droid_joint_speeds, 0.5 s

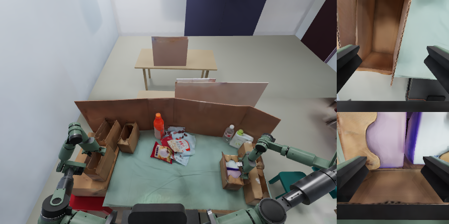R joints -7 9 -6 -115 91 71 -38, 332 -526 172, 0 1 -100, 100 -10 0, 68. L joints 35 62 -79 -110 -72 142 -67, 414 457 270, 1 0 -100, 4 -100 1, 75. Camera -77 -31 1254, 67 0 -75, -1 -100 -1

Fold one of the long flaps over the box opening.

[0.20, 0.67, 0.21, 0.08, 0.10, 0.30, 0.61, 0.07, 0.00, 0.00, 0.00, 0.00, 0.00, 0.00, 0.00, 0.00]
